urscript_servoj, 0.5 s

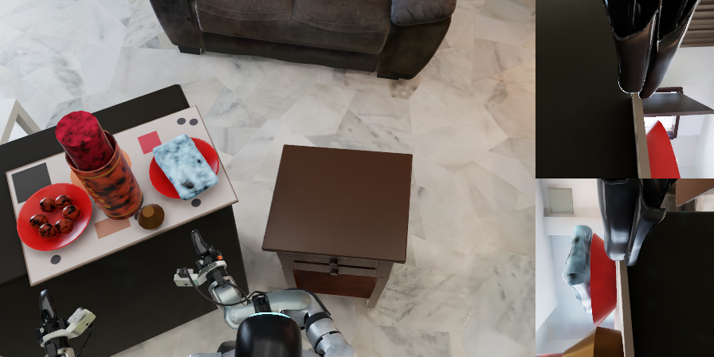R joints -71 15 74 8 -43 72 16, 314 190 1000, 86 52 0, 0 0 -100, 0. L joints 30 51 67 27 31 -42 -10, 158 516 997, 89 45 1, -1 1 100, 0. Camera -102 -10 2057, 48 3 -88, 3 -100 -1
servoj([-1.2475, 0.2540, 1.2962, 0.1471, -0.7470, 1.2619, 0.2771]) # right
rq_move(255) # right
servoj([0.5295, 0.8960, 1.1759, 0.4665, 0.5465, -0.7266, -0.1801]) # left
rq_move(255) # left

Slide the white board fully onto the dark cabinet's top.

servoj([-1.2195, 0.2540, 1.3104, 0.1175, -0.8252, 1.2778, 0.3326]) # right
servoj([0.5485, 0.8750, 1.1942, 0.4391, 0.5317, -0.7328, -0.1891]) # left
